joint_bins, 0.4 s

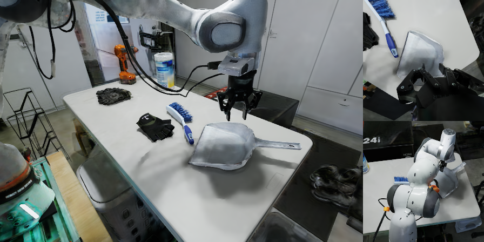R joints -17 31 -16 -84 9 116 95, 621 -345 119, 3 -2 -100, 76 -65 3, 52. Camera 143 -598 437, 56 63 -54, 73 -68 -4

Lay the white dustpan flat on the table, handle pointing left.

116 166 128 187 135 103 154 150
